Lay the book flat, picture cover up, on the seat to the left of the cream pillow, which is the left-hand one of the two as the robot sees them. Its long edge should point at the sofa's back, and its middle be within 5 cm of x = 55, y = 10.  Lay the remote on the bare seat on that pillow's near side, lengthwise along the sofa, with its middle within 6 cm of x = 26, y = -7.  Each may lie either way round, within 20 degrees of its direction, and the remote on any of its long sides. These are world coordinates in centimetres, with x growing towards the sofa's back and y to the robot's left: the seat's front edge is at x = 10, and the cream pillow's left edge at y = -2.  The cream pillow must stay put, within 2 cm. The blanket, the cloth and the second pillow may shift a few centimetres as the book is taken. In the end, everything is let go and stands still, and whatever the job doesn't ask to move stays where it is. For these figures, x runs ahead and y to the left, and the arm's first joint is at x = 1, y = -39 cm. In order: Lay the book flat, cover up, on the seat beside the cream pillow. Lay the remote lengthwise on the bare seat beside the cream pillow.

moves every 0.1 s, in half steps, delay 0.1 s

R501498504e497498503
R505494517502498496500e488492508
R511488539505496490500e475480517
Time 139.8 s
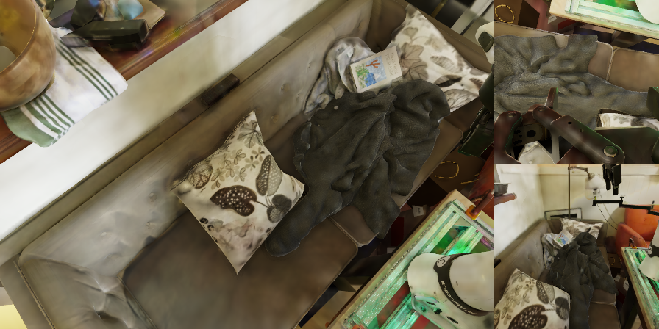C568 R610621313525597495443511419087e653547215

R518480568508492482500e456468532
R524470599513488475500e435456547
R527464626512484468500e413444565
R527462650512480462500e396438585
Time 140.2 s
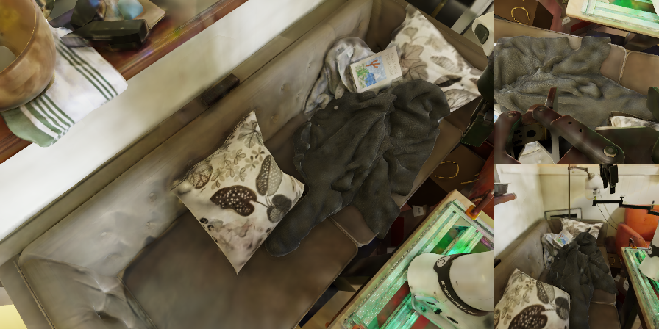C568 R612619321532595500447518417087e650545218

R525462671509476457500e387438607
R520468689507472454500e380442629
R513478706503466452500e378450652
R505492721497462452500e380464672
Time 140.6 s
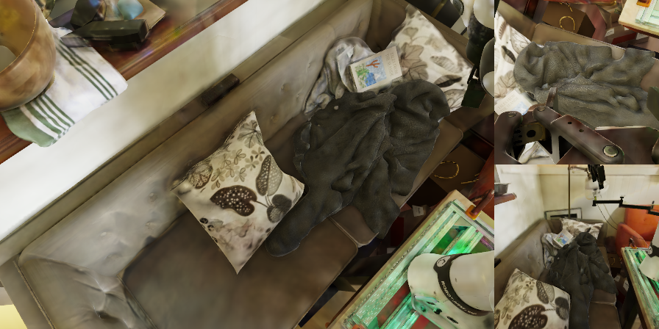C568 R617614343550586512463533413087e637537230

R497510734494458452500e389480691
R491532742488454454500e400500706
R485558747485450457500e415520716
R481584748482448462500e431542720
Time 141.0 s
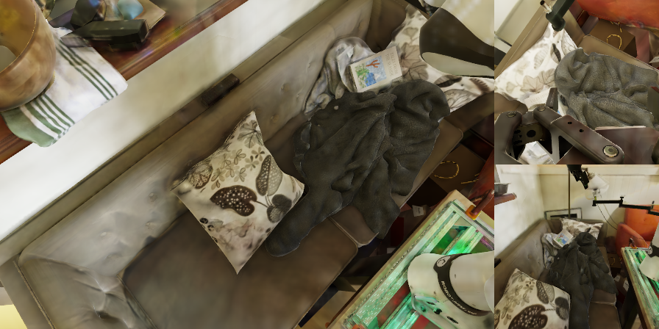C568 R617616378566571525496537407087e621535257

R480610744478446466500e448564721
R482634734477446472500e470584718
R482656723474448477500e490604710
R486674706475450485500e509620699
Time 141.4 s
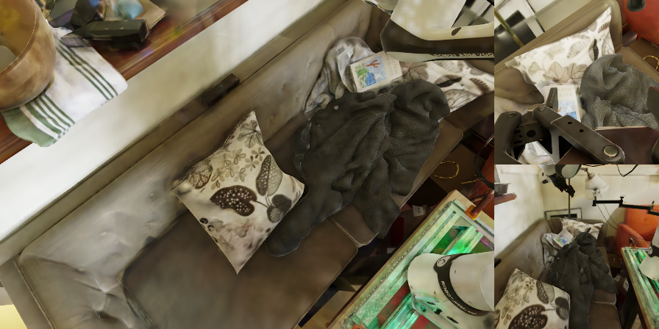C568 R616632406569563535524526406087e615541283

R488684688475452490500e524632683
R492690668476454494500e537642663
R496690649479456497500e548646643
R501684630480460502500e553648622
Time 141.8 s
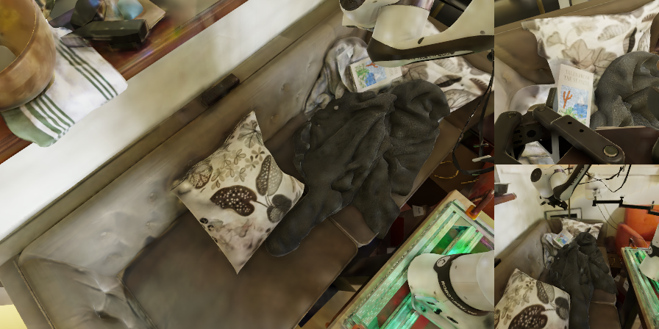C568 R616660429564563543548510413087e617558307

R505674611483464505500e554646602
R509660594487470506500e555638582
R511642579490474507500e552628567
R511622566491478508500e547616549
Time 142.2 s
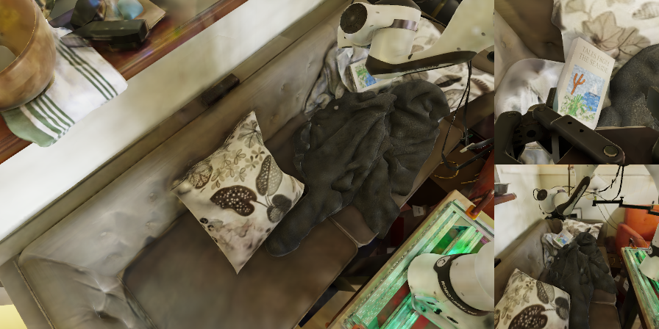C568 R618686442557568547563502422087e624576322

R508600554494482508500e539598538
R505574547497486508500e531578526
R499546538500490506500e523556517
R496520531501492504500e514536509
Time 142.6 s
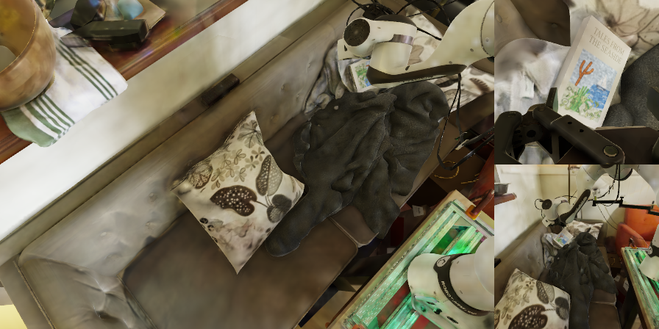C568 R621703447551571548569500427087e630590328

R493504525503494503500
R492496521503494503500
R492494518503496503500
R493496517
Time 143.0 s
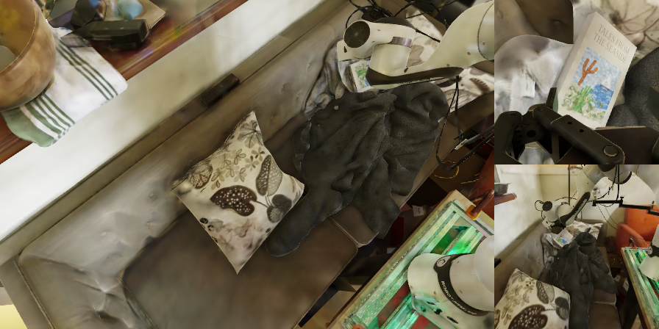C568 R621705448551571548569500428087e630592328

R493496517
R495498512
R497500508
R498502504
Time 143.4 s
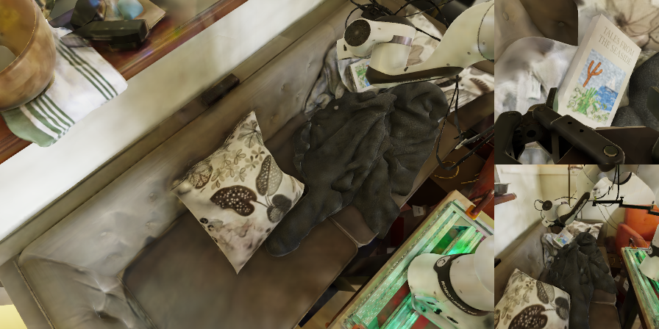C568 R620704450549571550570501429087e631593329

hold
hold
hold
hold
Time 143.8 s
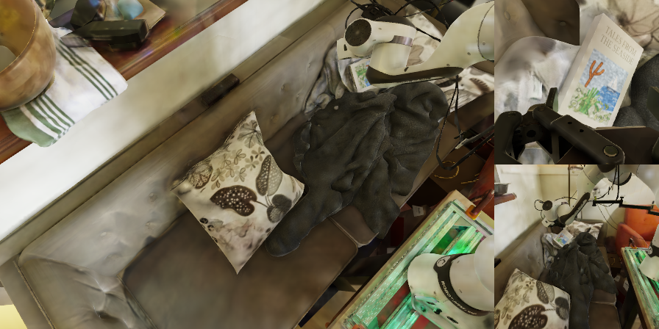C568 R620704450549572550570502429087e631594329

hold
R511522506
R519548515
R527572521
R531586529
R532590533
R531588537
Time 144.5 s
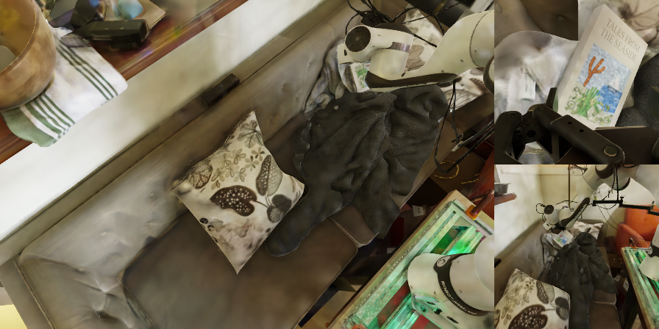C568 R624713451549572549570501429087e632601330

R526576541
R520564544
R512550546
R506540546
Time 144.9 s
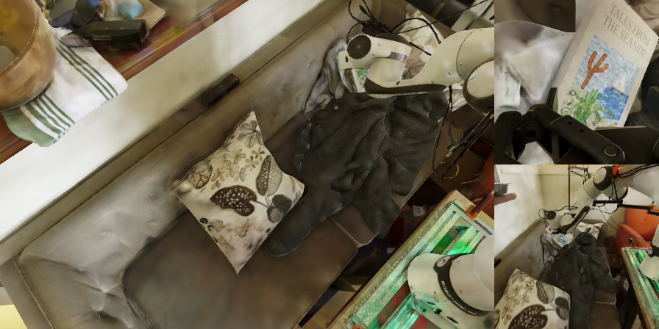C568 R629726456548573548570501429087e631615331

R500534545
R498532542
R498532540
R497532535
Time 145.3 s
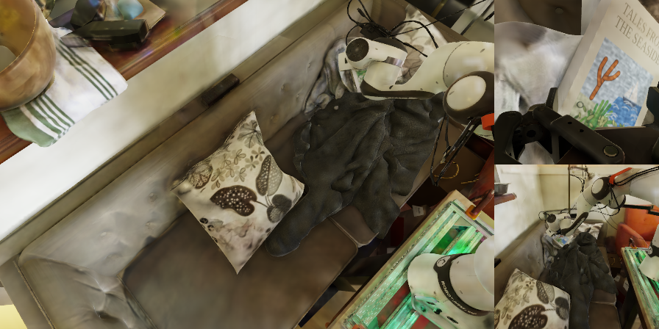C568 R630730460549572550571501429087e629625331

R494526527
R494520514
R494516503
R492510497
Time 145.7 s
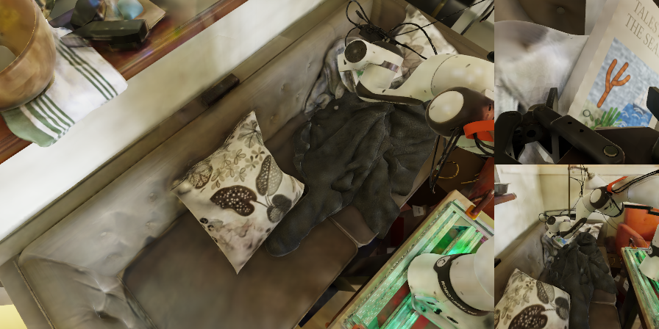C568 R632734463549571550571501429087e626634330

R492506494
R495506491
R496508487
R498508486
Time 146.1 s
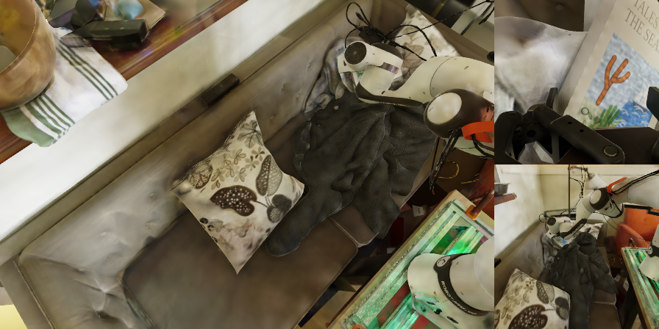C568 R632735462549571550571501429087e626635329

R498508486
R498506486
R498506486
R498506486
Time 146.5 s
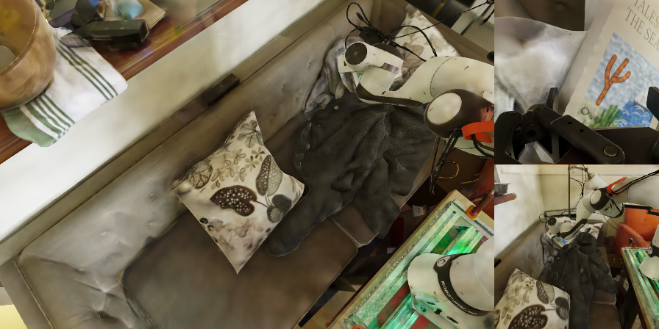C568 R632735462549571550571502429087e626635329

R498506486
R498506486
R498506486
R496506487
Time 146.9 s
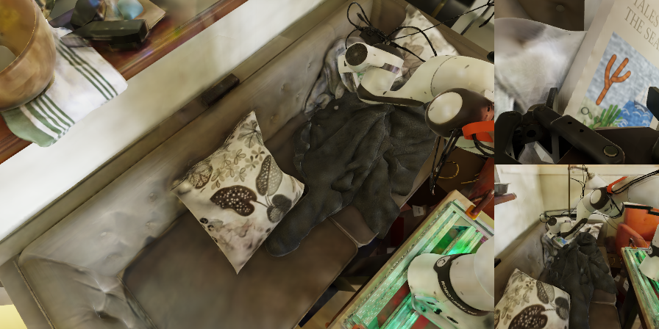C568 R632735462549571551570503429087e626634330

R498508489
R496508490
R496510490e490496501
R498510491
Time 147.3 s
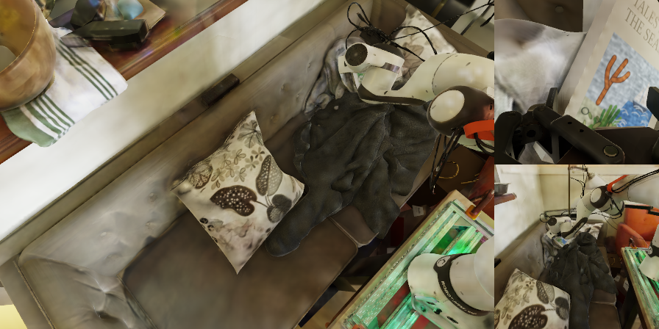C568 R632735462549571551571502429087e626633330

R495512491
R495512491
R495512491
R495512491
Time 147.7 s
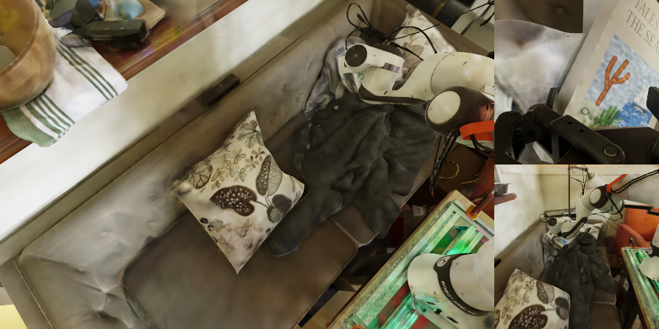C568 R632734462549570552571502430087e626632330

R495512491
R497506484
R498498477
R500492470
R500490465494500503500
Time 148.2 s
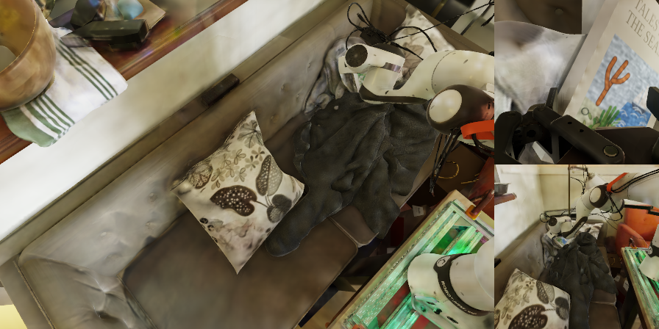C568 R633733461550570552571502429087e627629331

R501488462494500503500
R501488456494500503500
R501488448
R502488442
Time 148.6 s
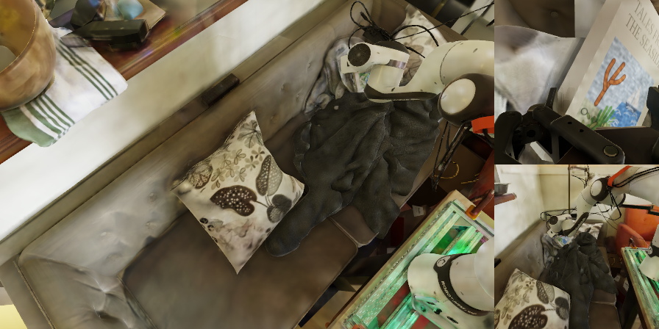C568 R633730458550570551570503429088e628621331

R504490435494498503500
R502492431494498503500
R502496428493498501500
R503500425493498501500
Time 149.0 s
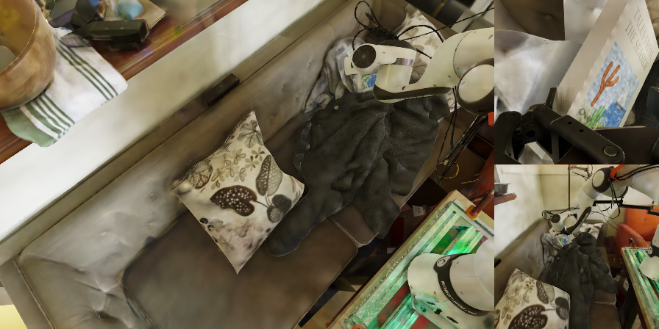C568 R635726452550570552570503428088e631609331

R504504424493498501500
R504508424493498501500
R507510427494498503500
R508514428494498503500
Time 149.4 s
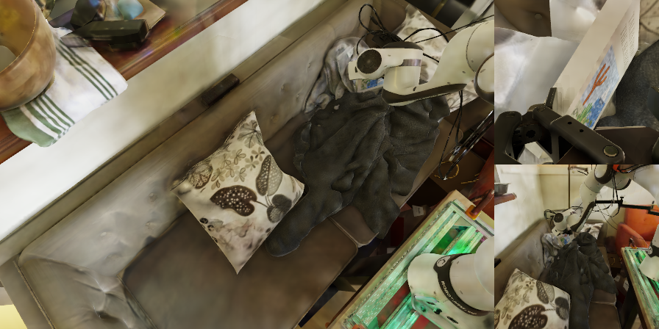C568 R637723443550570551570503428088e633600330

R506516446494498503500
R507518454494498503500
R505518463
R504516472
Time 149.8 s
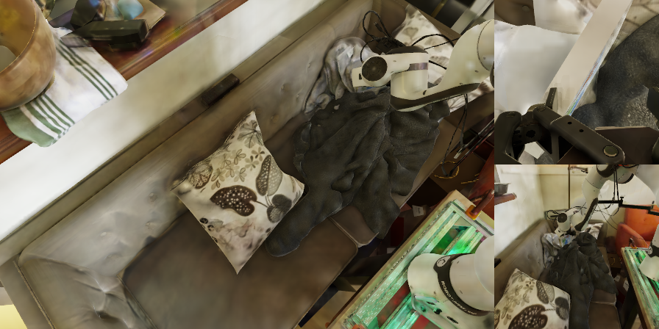C568 R638724435550571550569502428088e634594329

R501512489
R499510499
R492504510
R488502514503494500500
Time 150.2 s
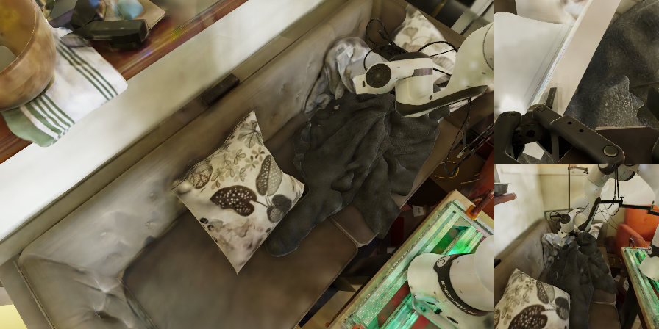C568 R641726428550572547569500427088e635591328

R485498516504494502500
R482496519506494500500
R479492527507494502500
R474488534507494502500
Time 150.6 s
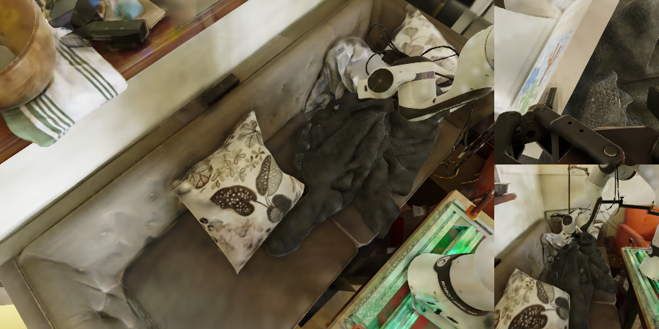C568 R644728424551572547568499427088e636591327

R470486538505492503500
R467484541505492503500
R465482542505492503500
R464482543507492502500
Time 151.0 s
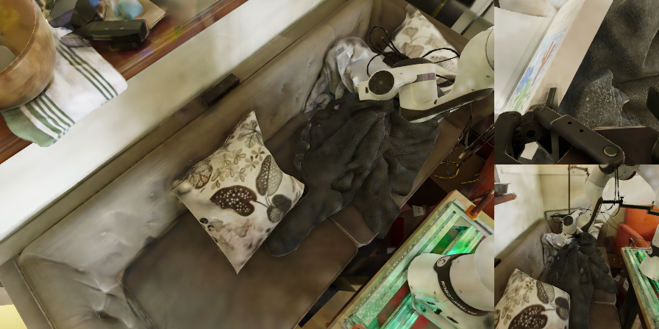C568 R644729424551572546568499427088e636591327

R465482542507492502500
R471486537504494502500
R480494523
R491502511
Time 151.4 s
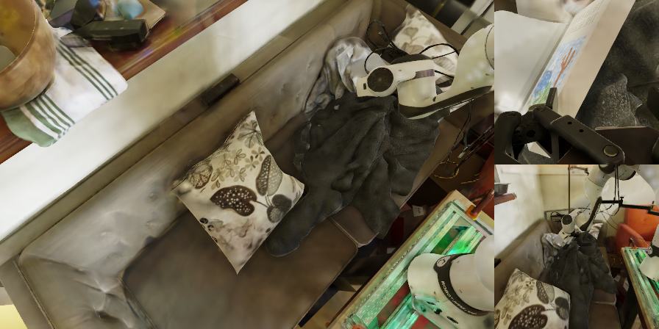C568 R640725429549571550570502429088e635591327

R498508504
R501512499
R501512499
R501510499
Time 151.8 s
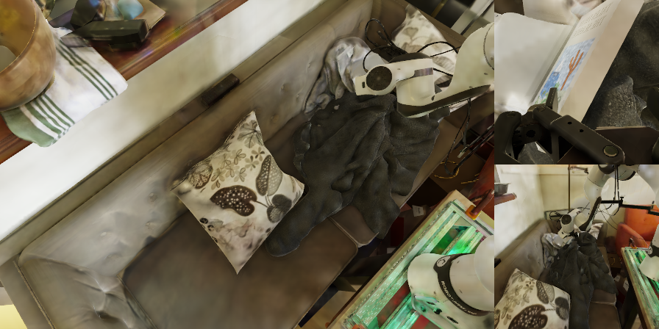C568 R640726429549571550571502429088e635591328

R503506500
hold
hold
hold
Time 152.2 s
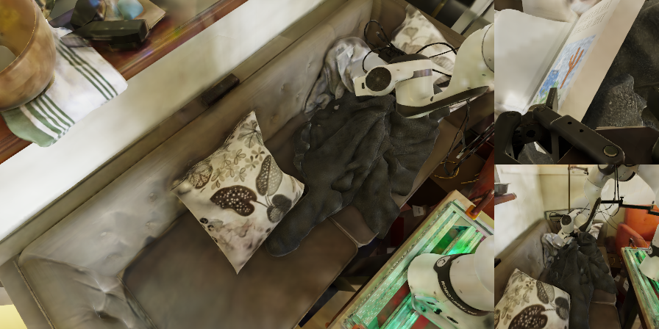C568 R640727430549571550571501430088e635592328

hold
hold
R502498496
R502498496
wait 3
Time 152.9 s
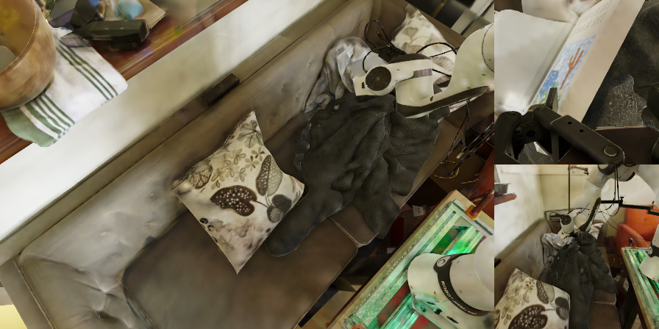C568 R640727430549572550571501429088e635592328

R482480492
R461462487
R442458480512508495500
R431456474522516488500
R435468470531524483494
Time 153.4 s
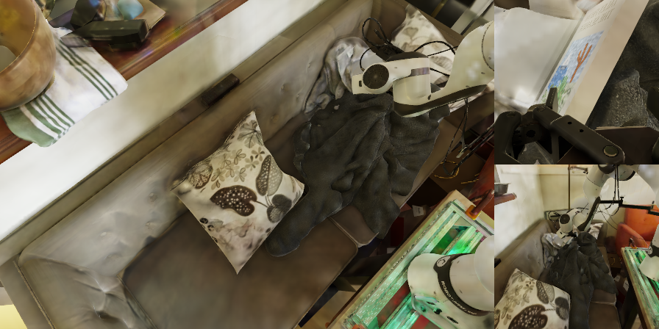C568 R635725429548572550570503428088e633591328

R438478470538526479494
R445486474541528480492
R450490480544528480500
R454498485545528481495
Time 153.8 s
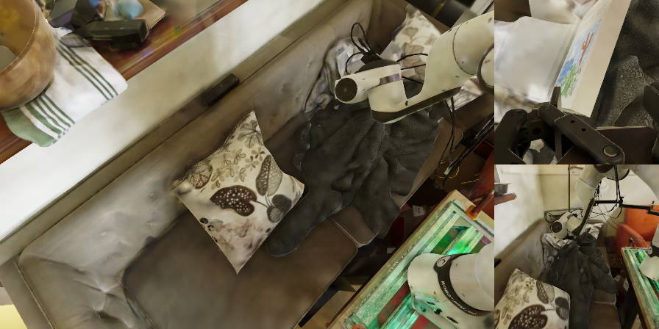C568 R624723424562558553559510420078e621592328

R455502489546528480500
R456502496543528483495
R459504499539526484500
R464502502536522486500
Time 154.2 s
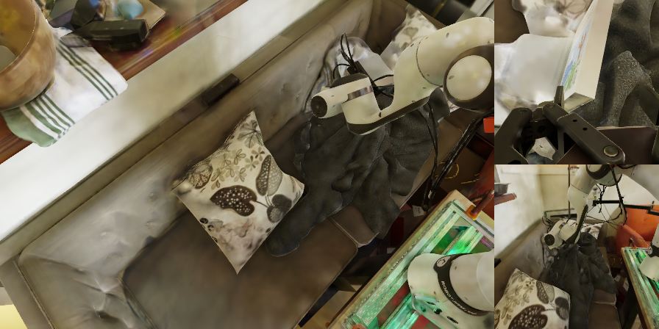C568 R617724421573543553550520416073e611599329

R477500507528516489500
R483498508525514491500
R487496506523514493500
R486492505525514491500
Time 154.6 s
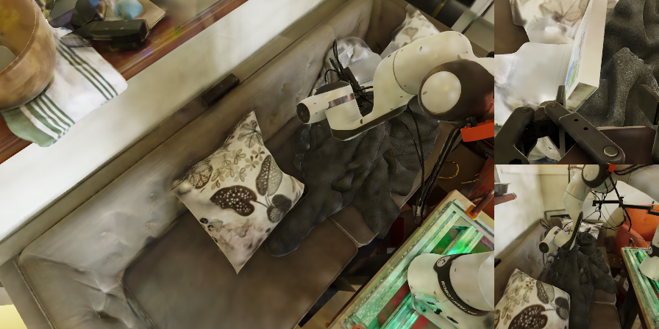C568 R614725421577536552546525415073e606605329

R480492502523514490500
R476494500523512490500
R476494500522510491500
R482494500520508493500
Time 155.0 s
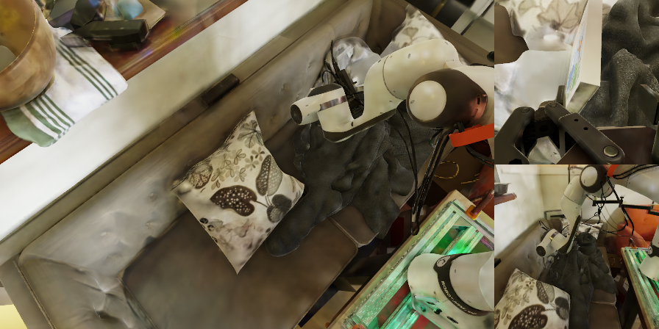C568 R612725421581531550542529414073e603610329

R490492501516506494500
R494490503514506495500
R497488503512504495500
R497486503512504495500
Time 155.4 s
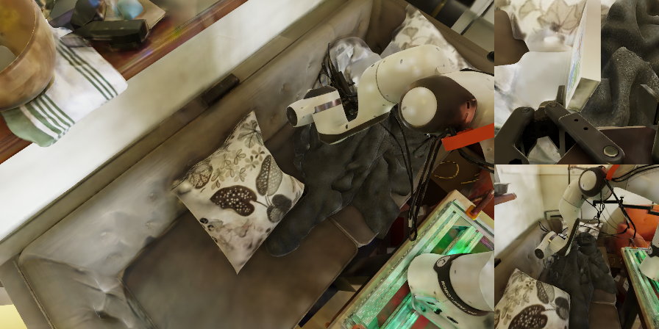C568 R611726421582529550541531414073e601613328

R496486501510504496500
R494490500509502498500
R494494500506500497500
hold
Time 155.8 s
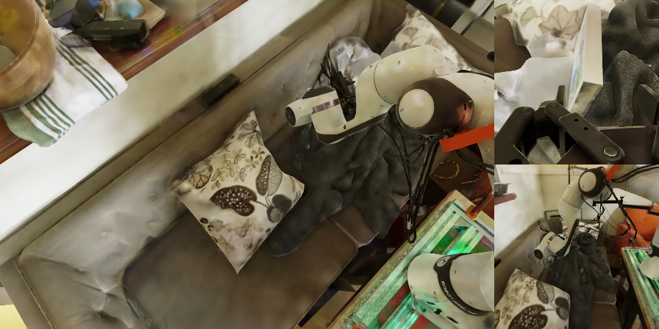C568 R610724421583526550540534415073e600614328

hold
R503500503
R504498504
R503498503
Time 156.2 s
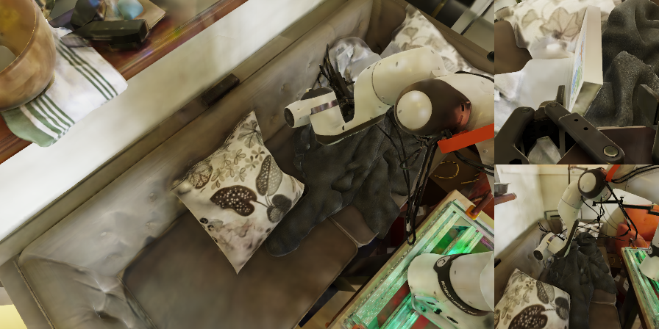C568 R610724421583525550540534415073e599614328

hold
hold
hold
R517514519497496503500
R538528536496492504500
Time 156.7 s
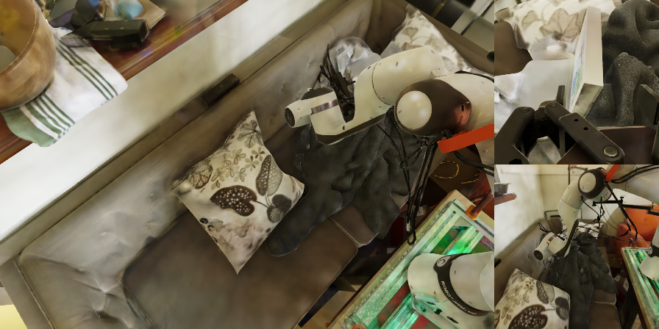C568 R611724421583525550540534415073e600614328

R539532540496490504500
R550540549493490504500
R551542551491490505500
R541538546493490504500
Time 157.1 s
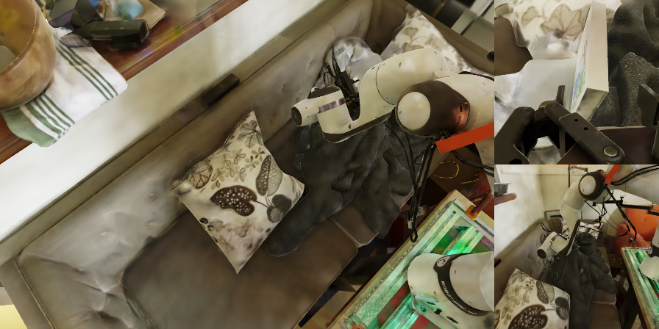C568 R617727425582526552542534416073e602616329

R540532542493492504500
R535528539494494503500
R531524534494496503500
R520520528496496501500
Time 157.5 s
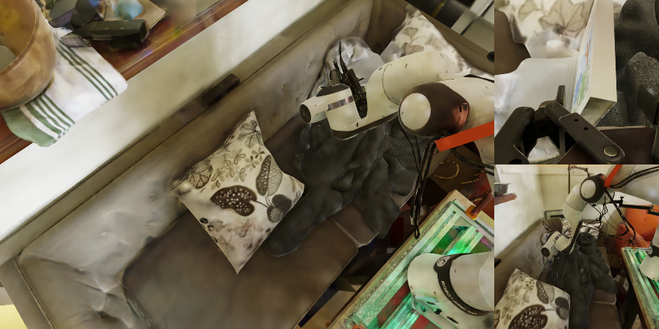C568 R624730430581527553543533416073e605619330

R520520525496496501500
R517520522496494501500
R517520522496494501500
R520518522496496501500
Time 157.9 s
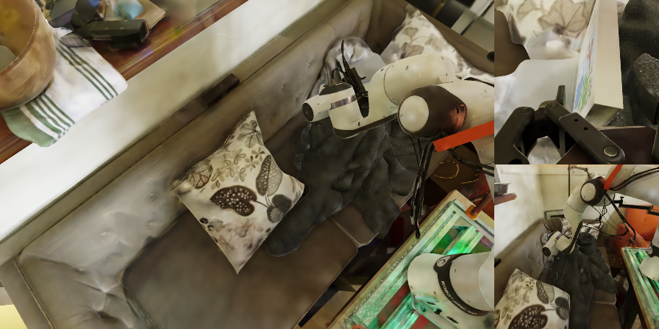C568 R626731432581527553544533416073e606621330

R520518522496496504500
R520518522496496504500
R516516521494496503500
R513514518496496501460
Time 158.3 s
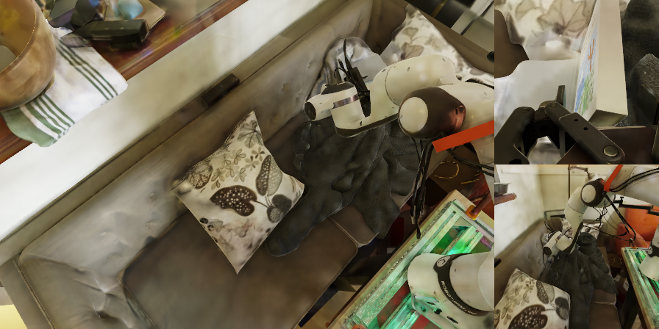C568 R628732434581527553543534416073e607623330

R508514515496496501460
R505514512496494501460
R504512510496494501460
R504512510496494501460
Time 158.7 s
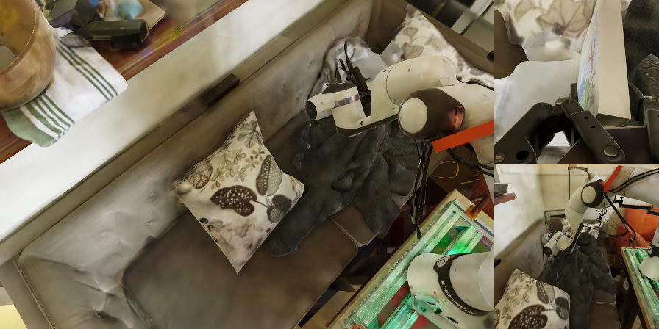C568 R629733435581527553543534416045e608624330

R504510510496496501461
R504508510497496503470
R503510503496498501472
R504510502497498503472
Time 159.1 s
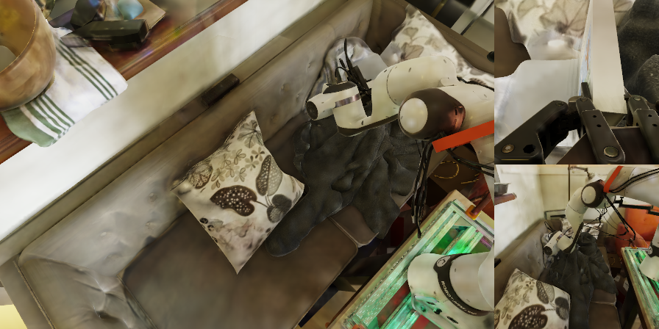C568 R629733436580527554545533417029e608624330

R503510500497500503472
R503510500
R504510499
R504510499
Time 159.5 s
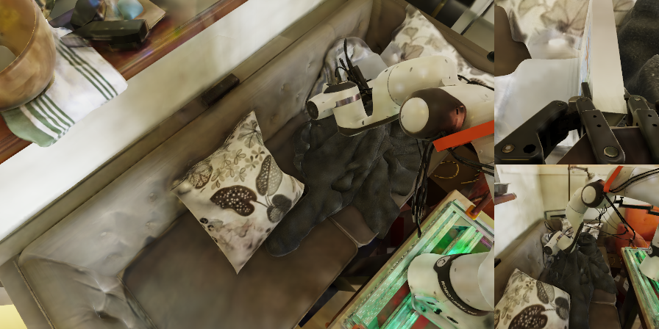C568 R629733436580528554545533417029e609624330

R503510497
R503510497
R503510497
R503510497
R503510497
R503510497
R503510497
R503510497
R503510497
R503510497
R503510497
R503510497
R503510497
R503510497
R493488498494496511490
R483466499489492521490
R472442496483490529490
R464418492480486534490
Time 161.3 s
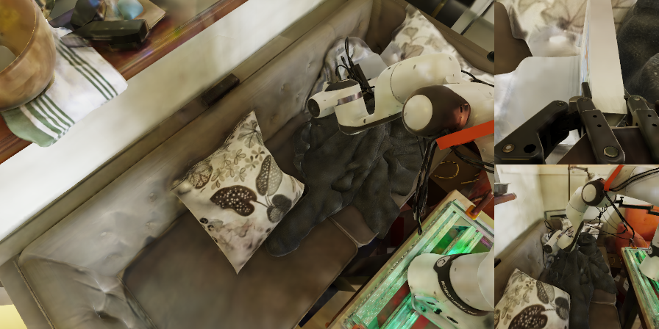C568 R628732437577534554545532417027e611619330

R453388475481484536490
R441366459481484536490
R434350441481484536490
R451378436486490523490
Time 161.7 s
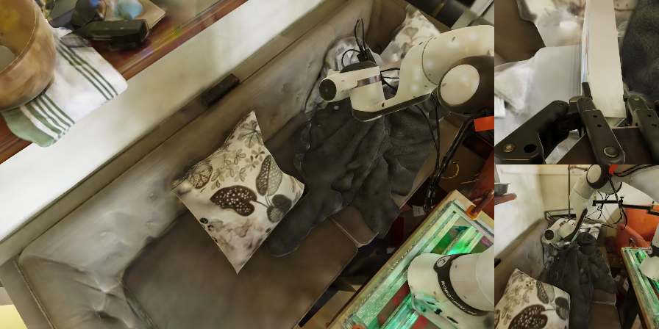C568 R623724438565552556545533417027e618604331

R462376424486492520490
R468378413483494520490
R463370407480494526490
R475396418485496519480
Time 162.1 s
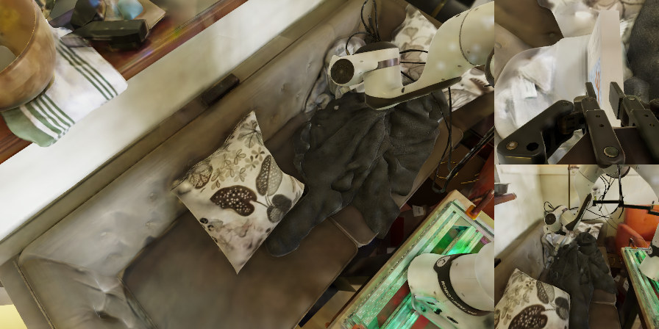C568 R614707434551565556547534418013e624584326

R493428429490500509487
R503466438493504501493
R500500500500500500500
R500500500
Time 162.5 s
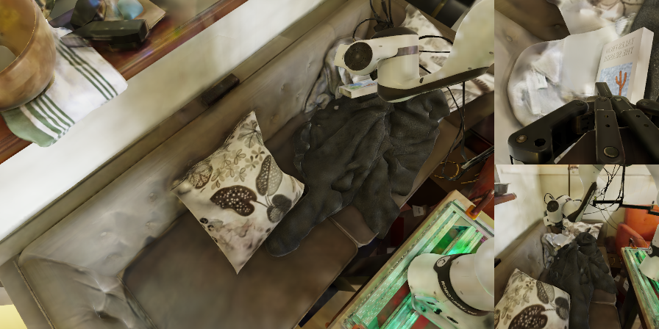C568 R613698431546569556548534419000e627575321

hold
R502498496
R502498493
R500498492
